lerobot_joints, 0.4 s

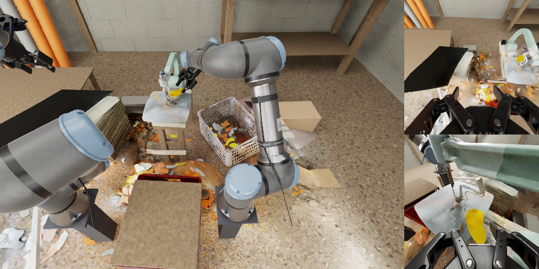R joints -74 -130 -75 -78 136 -109, 638 -86 26, -36 65 -67, 87 49 0, 70. L joints -44 -54 -111 -86 69 42, 377 398 312, 46 -4 -89, 0 -100 5, 88. Camera -309 -191 738, 64 -2 -77, -2 -100 0
{"right_j1.pos": -73.7, "right_j2.pos": -130.5, "right_j3.pos": -75.3, "right_j4.pos": -77.8, "right_j5.pos": 136.4, "right_j6.pos": -108.8, "right_grip.pos": 80, "left_j1.pos": -44.3, "left_j2.pos": -54.2, "left_j3.pos": -111.4, "left_j4.pos": -86.3, "left_j5.pos": 69.0, "left_j6.pos": 41.8, "left_grip.pos": 100}

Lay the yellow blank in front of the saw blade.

{"right_j1.pos": -72.8, "right_j2.pos": -130.3, "right_j3.pos": -76.2, "right_j4.pos": -76.8, "right_j5.pos": 136.5, "right_j6.pos": -108.4, "right_grip.pos": 81, "left_j1.pos": -44.3, "left_j2.pos": -54.2, "left_j3.pos": -111.4, "left_j4.pos": -86.3, "left_j5.pos": 69.0, "left_j6.pos": 41.8, "left_grip.pos": 100}
